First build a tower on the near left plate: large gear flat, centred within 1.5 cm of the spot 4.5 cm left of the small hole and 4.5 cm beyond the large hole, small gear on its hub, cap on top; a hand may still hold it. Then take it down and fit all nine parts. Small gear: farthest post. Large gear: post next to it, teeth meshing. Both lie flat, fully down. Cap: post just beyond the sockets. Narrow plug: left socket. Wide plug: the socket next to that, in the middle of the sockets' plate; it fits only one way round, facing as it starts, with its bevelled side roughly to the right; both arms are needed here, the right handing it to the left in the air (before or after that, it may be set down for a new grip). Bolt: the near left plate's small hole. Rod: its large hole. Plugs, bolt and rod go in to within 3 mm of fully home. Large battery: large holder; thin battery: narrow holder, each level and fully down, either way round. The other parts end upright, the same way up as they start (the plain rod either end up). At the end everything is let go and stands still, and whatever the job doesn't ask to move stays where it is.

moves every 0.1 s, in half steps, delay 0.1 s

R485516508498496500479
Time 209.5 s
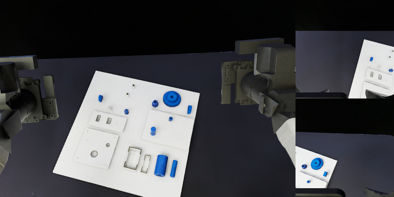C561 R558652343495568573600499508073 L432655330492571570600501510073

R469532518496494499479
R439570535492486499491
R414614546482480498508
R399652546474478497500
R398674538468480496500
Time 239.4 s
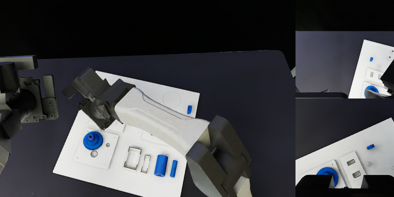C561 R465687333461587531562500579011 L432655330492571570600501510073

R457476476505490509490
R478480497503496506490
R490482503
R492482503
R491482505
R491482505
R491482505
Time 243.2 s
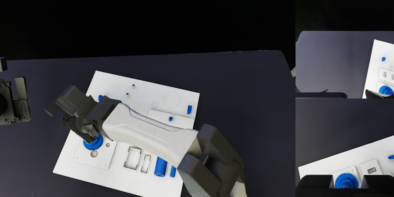C561 R456689326455584530555500583010 L417655329492571570600501510073

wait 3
R502502500
R502506500
R504508502
R501508504502502502490
R499506508
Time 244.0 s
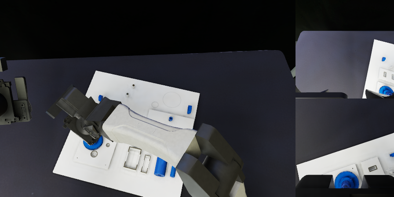C561 R457691326456585529555500584010 L417655329492571570600501510073

R501506506
R503506504
R506506503
R506506503
R506506503
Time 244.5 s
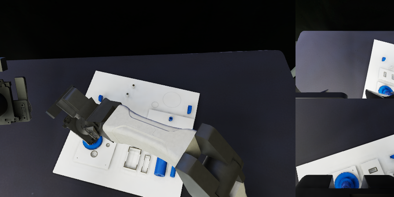C561 R456691326455584530555500584010 L417655329492571570600501510073

R506506503
R506506503
R506506503
R506506503
R506506503
R506506503
R506506501
R504506501
R504506501
R504506501
R504506501
R504506501
R504506501
R504506499
R504506499
R495480505503502504490
R487454510507500511490
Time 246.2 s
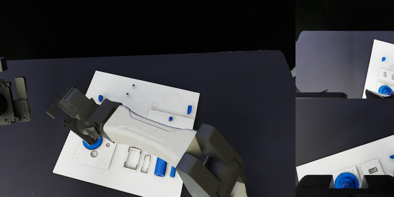C561 R456691326454584530555500584010 L417655329492571570600501510073

R487434510507500511490
R487416508507500511490
R496404532507506511490
R499396558508510513490
R513424602510520513490
R533466639507528511490
R548510645502532502490
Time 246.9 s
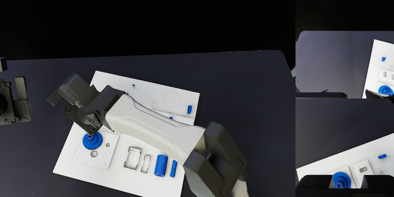C561 R459683333456583533560500580010 L417655329492571570600501510073

R552534634498530498490
R530540597500520500490
R510532568505512505490
R492516545509506509490
R489510527507504507490
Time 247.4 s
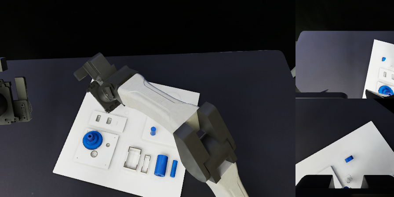C561 R468695353464586537572500570010 L417655329492571570600501510073

R498506514
R503506510
R503500510
R501496510
R500496512
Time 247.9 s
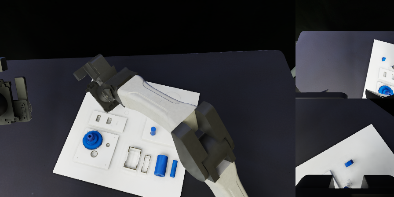C561 R467697354463585538572500570010 L417655329492571570600501510073

R500496512
R500494512
R501494510
R501494510
R499492508
R497492506
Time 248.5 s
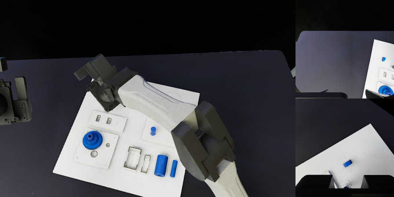C561 R468697355463585538572500569010 L417655329492571570600501510073

R495492505
R496492503
R496492503
R496492503
R496492503
R496494503
R498496502
hold
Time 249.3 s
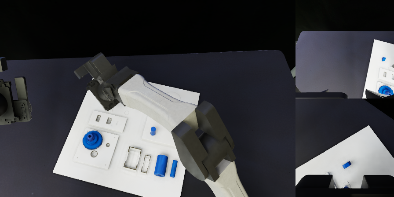C561 R468696356463584539573500569010 L417655329492571570600501510073

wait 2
R502506500
R502510502
R502510500
R504510499
R506508499
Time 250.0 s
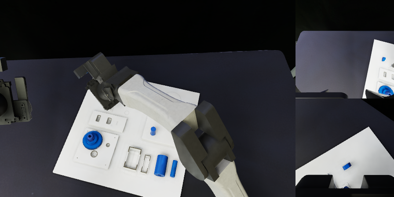C561 R467696356463584540573500569010 L417655329492571570600501510073

R506508499
R506508499
R504508497
R504508497
R505508495
R503508494
R505508495
R505508495
R502508496
R500504498
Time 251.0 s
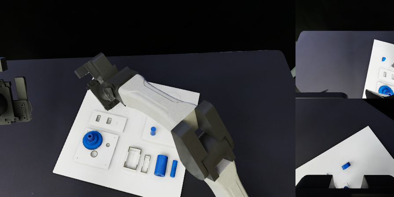C561 R468697356463584540573500568010 L417655329492571570600501510073

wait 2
R501504496500502502490
R501506496
R501504494
R498494498
R500494498
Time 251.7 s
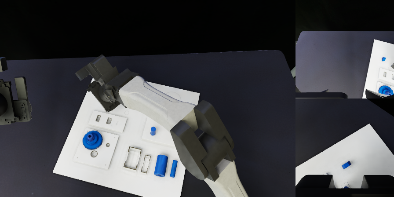C561 R468699356463584539573500569010 L417655329492571570600501510073

R498494498
R500494498
R500494498
R500494498
R500494500
R500488500
R498488500
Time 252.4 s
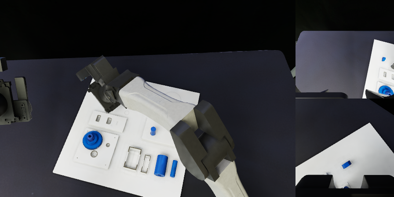C561 R468700356463584540573501568010 L417655329492571570600501510073

R498488502
R498488502
R498488502
R500498500500500500490
R500510498
R500510498
R501510496
R502508496
R501508496
R501508496
R502508496
R501506496
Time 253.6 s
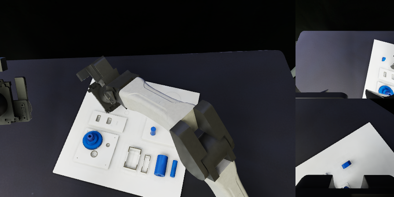C561 R468700356463584540574501568010 L417655329492571570600501510073

R502504496
R502502498
hold
hold
R500502498498500498490
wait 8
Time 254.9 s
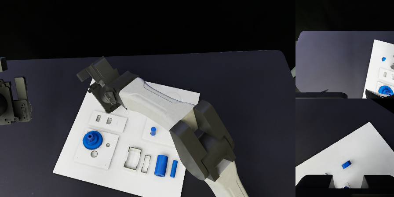C561 R468700355463584540574501568010 L417655329492571570600501510073

R498500504
R498500504
hold
hold
R500504500
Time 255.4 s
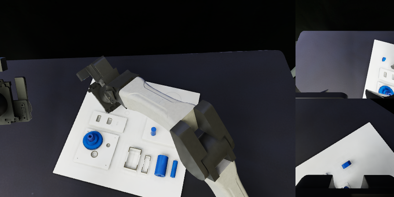C561 R468700355463584539574501568010 L417655329492571570600501510073

R500504500
R500502500500500500518
R500498498500500500518
R493474505503500504516
R482448518510500513500
R480426518510500513500
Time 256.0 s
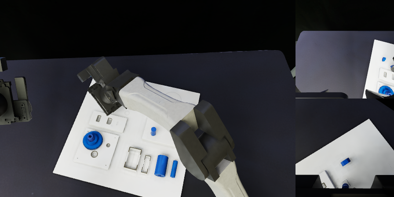C561 R469700355465585539574500567028 L417655329492571570600501510073

R480408516510498513500
R479382507510498513500
R478366499512496514500
R471374460514488518514
R461386425518480520514
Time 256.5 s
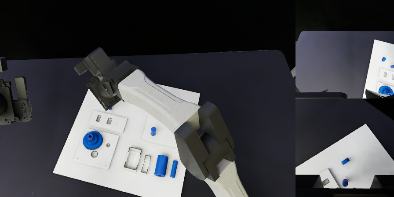C561 R469692354466586537574500567028 L417655329492571570600501510073

R454420371516468520506
R450462338512462516500
R464510352507466509500
R477538382503472506500
R492540434501482506500
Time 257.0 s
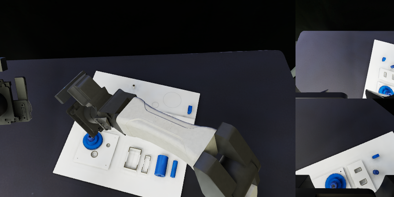C561 R461683332452580537562500579042 L417655329492571570600501510073

R502526468501490506500
R500498488503494508500
R495482493505496509500
R497476494503496508500
R497476496503496508500
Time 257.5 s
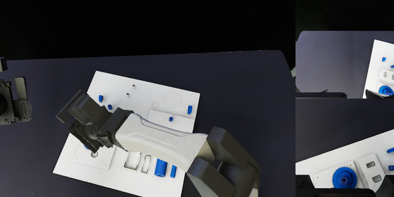C561 R460692325451580534557499582042 L417655329492571570600501510073

R499478496503496508500
R497478496503496508500
R499478494503496508500
R496478498503496506500
R498486498
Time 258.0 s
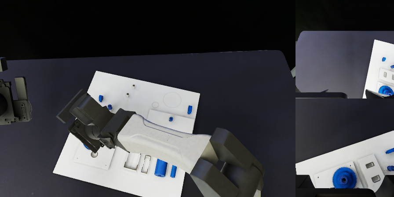C561 R460690325449579536557499582042 L417655329492571570600501510073

R496496498
R499504496
R498504498
hold
hold
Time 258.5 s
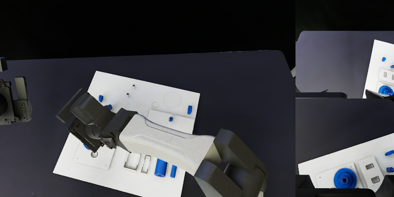C561 R460689324448578535556500583042 L417655329492571570600501510073

hold
R492510503
R483518508500500502500
R478528511502502502500
R478542513
R487554508498502498500
R493558507
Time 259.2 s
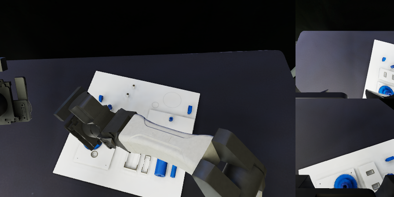C561 R457689326444574537555500583042 L417655329492571570600501510073

R500548502497502496500
R504544499495502493500
R506542497493502491500
R504540499495502491500
R504540499495502491500
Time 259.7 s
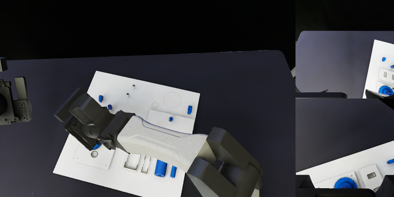C561 R456690327443573538555500583042 L417655329492571570600501510073

R504540499495502491500
R504532501495502493500
R502514500
hold
R498494504
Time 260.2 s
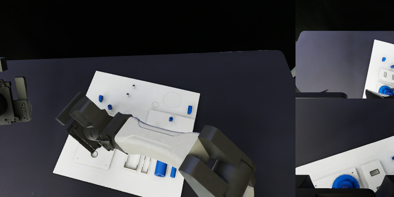C561 R457696326446576536555500583042 L417655329492571570600501510073

R498494504
R498494504
R496494501
R496494501
R496494503
R498494504
R496494503
R496494501
R496496501
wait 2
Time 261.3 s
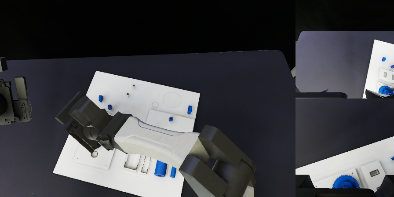C561 R456696327446576536556500583042 L417655329492571570600501510073

R500498500500500500460
R500500500500500500460
R500500500500500500473
R500500500500500500483
R500500500500500500483
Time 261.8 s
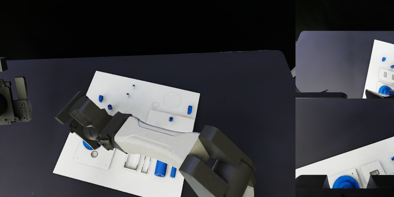C561 R456695327446576536556500583018 L417655329492571570600501510073

R500500500500500500483
R493478505503500504490
R485456510507500511490
R487436510505500511490
R493422507505500509490
R514416534505508507490
R533414561505514507490
R561434607505526509490
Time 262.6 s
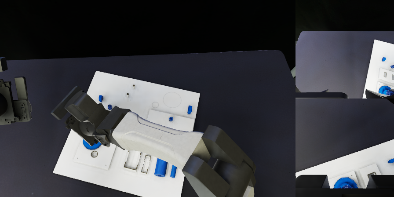C561 R456690328447577536557500582018 L417655329492571570600501510073

R583456640505532509490
R598480648503536504490
R597500643502534502490
R590520634498530498490
R591538626495530495490
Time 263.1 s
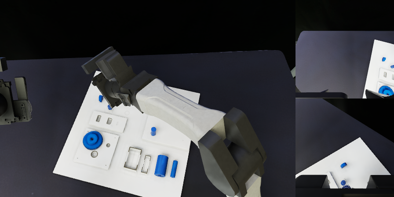C561 R473684358455573551575500566018 L417655329492571570600501510073

R577548607495524495490
R563548589498520498490
R536546551498512498490
R515544524
R503528510
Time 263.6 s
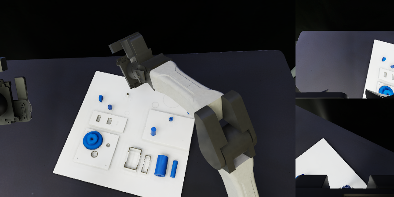C561 R487693376465576555585500553018 L417655329492571570600501510073

R503514504
R504512501
R506512501
R506512501
R506512501
R506512499
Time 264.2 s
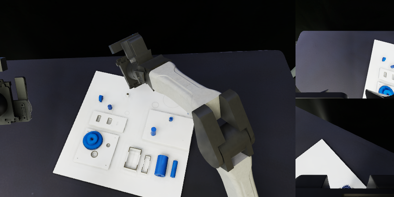C561 R486694377465575556585500553018 L417655329492571570600501510073

R506514497
R506512497
R506512497
R506510497
R506510497
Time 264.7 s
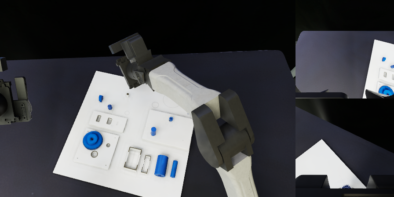C561 R486695378465575556585500553018 L417655329492571570600501510073

R504508497
R502504498
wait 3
R502504500
R502508498502500500490
R502508498
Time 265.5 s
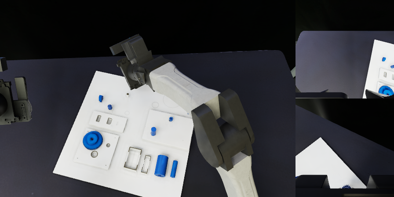C561 R487696377465576555585500553018 L417655329492571570600501510073

R502504498
R500496502
R500494502
R498494502
R500494502
R500494502
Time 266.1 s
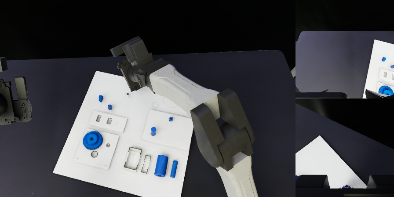C561 R487698377465576555585500553018 L417655329492571570600501510073

R500494500
R500494500
R500494500
R500494500
R500494502
R500494502
R500502500
R500512498498500498490
R501512496
R501510496
R501510496
R501510496
R501510496
R501510496
R501510496
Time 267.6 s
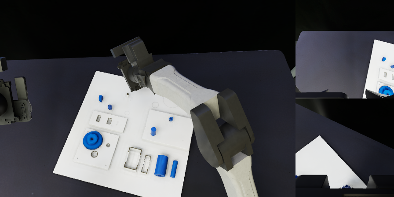C561 R487698377465576555585500553018 L417655329492571570600501510073

R500508498
R500508498
R498506500
R498506500
R498506500
R498504500
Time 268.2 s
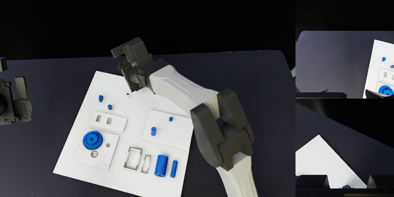C561 R487699377466576555585500553018 L417655329492571570600501510073

R498506498
R498504500
R498504500
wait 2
R500492500
R500492500
R498498500
R498506500
R500514500502500502490
R500520500
R500520498
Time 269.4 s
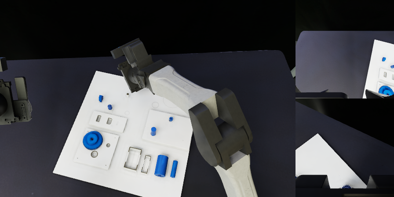C561 R487700377466577555585500553018 L417655329492571570600501510073

R501516496
R500510498
R500508498
R500508498
R500508498
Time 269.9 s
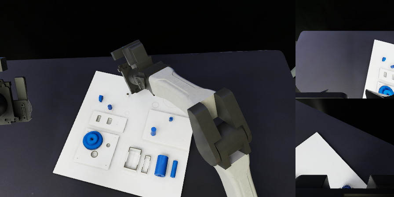C561 R487702377466576555585500553018 L417655329492571570600501510073

R500504498
hold
hold
hold
R502498498500500500518
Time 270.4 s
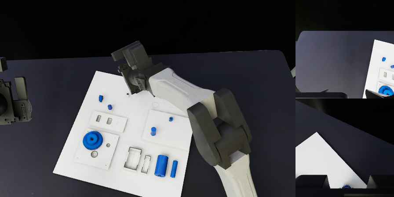C561 R487703377466576555585500553018 L417655329492571570600501510073

R500496500500500500518
R495472507506500503517
R486442518511500507500
R488422519511500507500
R488400519511500507500
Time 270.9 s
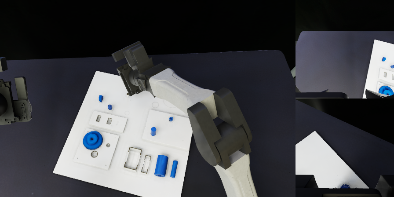C561 R488703377467576555585499552036 L417655329492571570600501510073

R484370512511498507500
R476338513517498512500
R455332486520490515517
R437338456522482515517
R415378409517472512507
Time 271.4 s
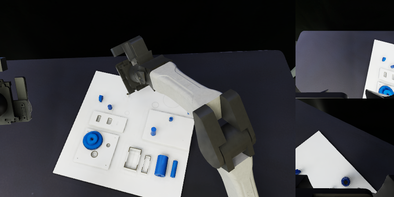C561 R488694374468579553585499553050 L417655329492571570600501510073

R410430370509466507500
R412474352503462504500
R418494351500462502500
R423488357501464504500
R421472363503466506500
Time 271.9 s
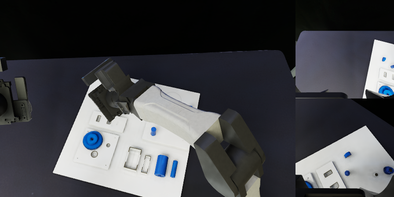C561 R473690349457578545572499570052 L417655329492571570600501510073

R428474386505470509500
R437482411507476511500
R462492451505486511500
R480498479503494508500
R486482496505498509500
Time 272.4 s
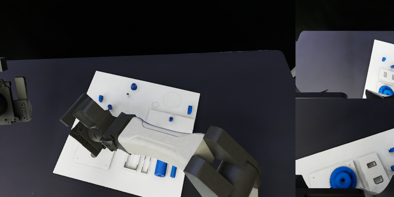C561 R461696325450579535556499583052 L417655329492571570600501510073

R488474502503500508500
R490472501503500506500
R488470502503500506500
R488472502503500506500
R488472502503500508500
R488472502503500506500
R490472501503500506500
R490474501503500506500
